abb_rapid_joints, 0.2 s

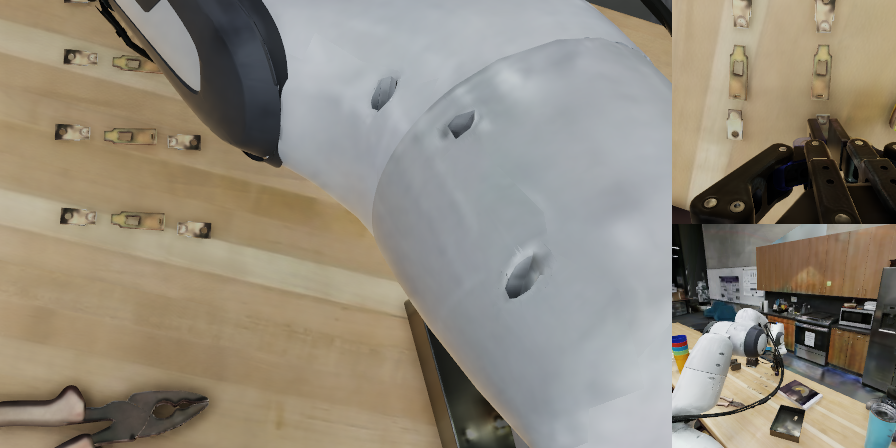R joints 4 35 7 -84 -5 117 99, 693 117 20, -4 -1 -100, 100 5 -4, 11. Camera 297 206 695, 27 -27 -92, -7 -96 26
MoveAbsJ [4.3,35.2,6.9,-83.8,-4.6,117.0,99.3], vmax, fine, tool0;
g_MoveTo 11.2;

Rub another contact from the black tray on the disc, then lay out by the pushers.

MoveAbsJ [4.3,35.2,6.9,-84.1,-4.6,117.2,99.5], vmax, fine, tool0;
g_MoveTo 0.0;
